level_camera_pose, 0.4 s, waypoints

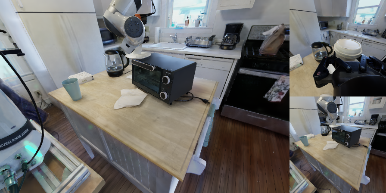R -57 118 830, -5 28 96, 100 -1 6, 78. Camera 420, -2 54 84, 100 5 0
R486530458495528596600499506078

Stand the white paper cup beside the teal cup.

R484526457493529595600500507078
